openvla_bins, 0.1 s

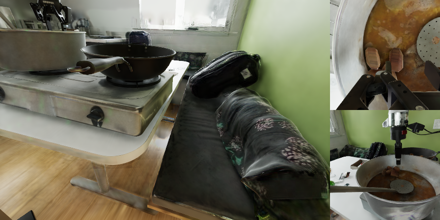R -469 -341 582, -7 88 47, -100 -3 -9, 56. Camera 287, 5 -87 -50

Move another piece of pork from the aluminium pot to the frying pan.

127 130 130 128 128 128 162
